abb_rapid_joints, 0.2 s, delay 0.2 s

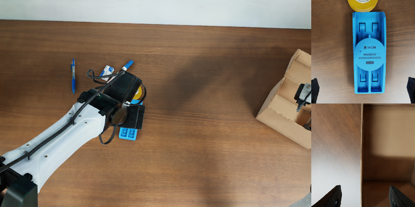R joints -35 111 99 -78 -8 -92, 317 -438 150, 8 11 -99, 85 -53 1, 51. L joints -28 96 66 -42 -6 -19, 331 95 95, 31 -5 -95, -12 -99 1, 89. Camera 58 6 811, 40 -1 -91, 3 -100 2
T_ROB_R: MoveAbsJ [-34.9,110.6,98.6,-78.0,-7.9,-92.5], vmax, fine, tool0;
T_ROB_R: g_MoveTo 50.6;
T_ROB_L: MoveAbsJ [-27.8,96.1,65.7,-41.8,-6.3,-19.4], vmax, fine, tool0;
T_ROB_L: g_MoveTo 88.5;

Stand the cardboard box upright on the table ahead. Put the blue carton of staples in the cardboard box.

T_ROB_R: MoveAbsJ [-33.7,107.9,96.1,-76.3,-7.6,-92.3], vmax, fine, tool0;
T_ROB_R: g_MoveTo 47.1;
T_ROB_L: MoveAbsJ [-27.8,98.5,66.2,-40.9,-6.3,-19.9], vmax, fine, tool0;
T_ROB_L: g_MoveTo 88.3;
